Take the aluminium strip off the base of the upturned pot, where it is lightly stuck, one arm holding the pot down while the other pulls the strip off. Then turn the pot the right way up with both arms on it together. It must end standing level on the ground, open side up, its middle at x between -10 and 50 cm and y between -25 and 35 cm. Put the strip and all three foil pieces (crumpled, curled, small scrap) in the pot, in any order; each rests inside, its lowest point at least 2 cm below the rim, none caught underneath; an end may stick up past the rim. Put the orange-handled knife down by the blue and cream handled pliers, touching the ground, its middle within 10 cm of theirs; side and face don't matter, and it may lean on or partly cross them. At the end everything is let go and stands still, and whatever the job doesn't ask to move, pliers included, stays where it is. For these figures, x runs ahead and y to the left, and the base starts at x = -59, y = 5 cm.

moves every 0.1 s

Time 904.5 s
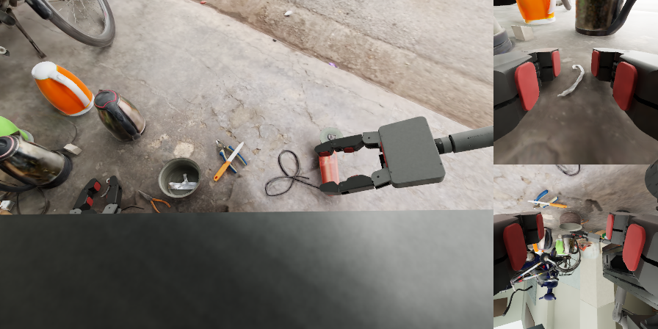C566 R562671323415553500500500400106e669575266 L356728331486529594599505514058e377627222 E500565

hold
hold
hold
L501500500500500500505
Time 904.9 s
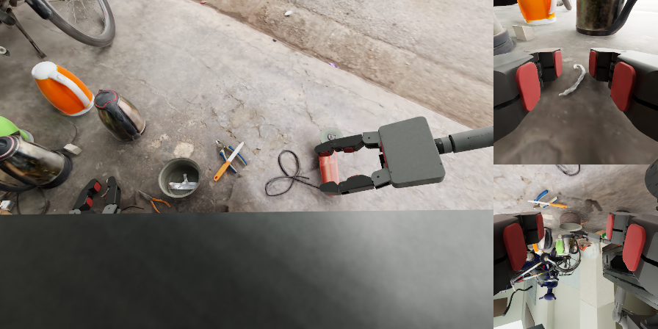C566 R562671323415553500500500400106e669575266 L355728331485529595599505514056e377627223 E500565

hold
hold
hold
hold
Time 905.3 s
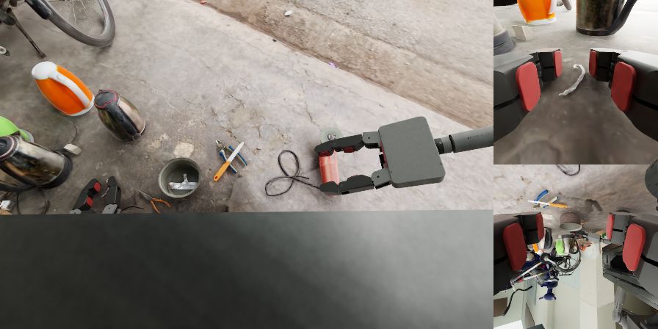C566 R562671323415553500500500400106e669575266 L356728331485529595599505514056e377627223 E500565

hold
L500499499
L500498498
L500498498
hold
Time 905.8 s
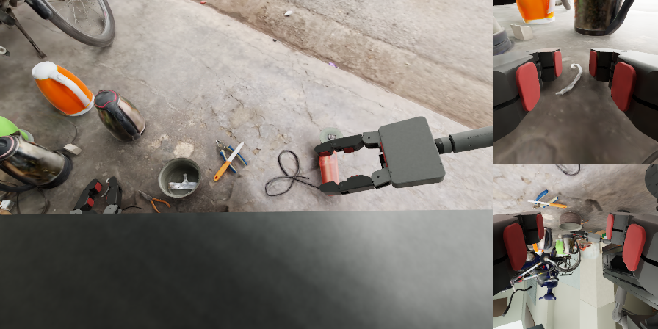C566 R562671323415553500500500400106e669575266 L357728331486530594599504513056e377627221 E500565

hold
hold
hold
L500501500
L501502499
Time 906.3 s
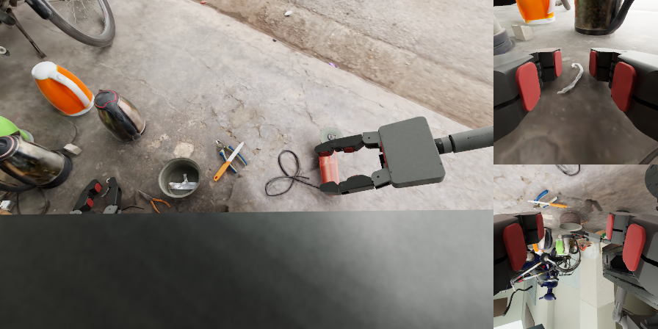C566 R562671323415553500500500400106e669575266 L356728330486529595599505513056e377627222 E500565

L501502499
hold
hold
hold
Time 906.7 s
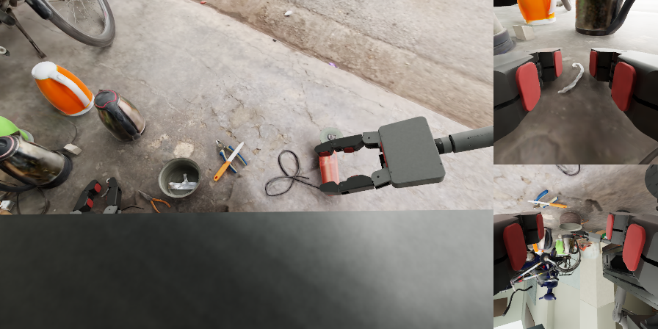C566 R562671323415553500500500400106e669575266 L356728330486529595599505514056e378628223 E500565

hold
L501501499500500500496
L502501500
L502501500500500500509
hold
